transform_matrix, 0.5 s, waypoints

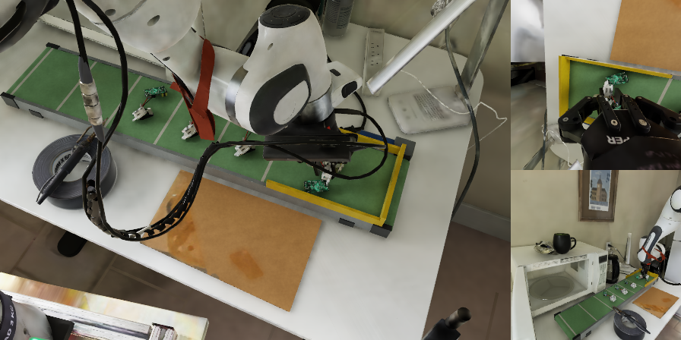R 426 -439 83, -4 -30 -95, 0 95 -30, 30. Camera -52 -413 818, 51 12 -85, 23 -97 0
matrix: -0.999 -0.003 -0.042 0.426 0.010 0.953 -0.303 -0.439 0.041 -0.303 -0.952 0.083; gripper: 0.030

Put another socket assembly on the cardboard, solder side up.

matrix: -0.999 0.007 -0.043 0.421 0.019 0.954 -0.299 -0.437 0.039 -0.300 -0.953 0.124; gripper: 0.000
